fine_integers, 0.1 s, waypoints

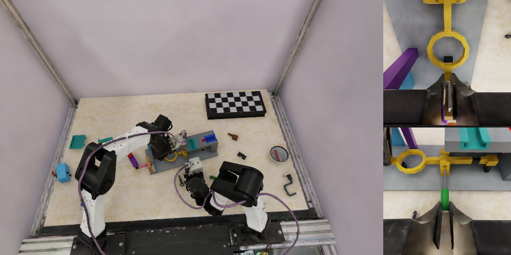R 285 -61 32, 94 22 -27, 23 -97 1, 13. L 350 67 45, 7 -27 -96, -97 -23 0, 12. Camera -131 -43 983, 56 -3 -83, -6 -100 0
28461,-6067,3151,-23829,-2930,-18122,1310,35032,6730,4531,23163,-18300,3287,1195

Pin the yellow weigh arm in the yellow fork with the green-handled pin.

28460,-6085,3548,-23724,-2827,-18117,0,35101,6635,4562,23098,-18329,3322,0
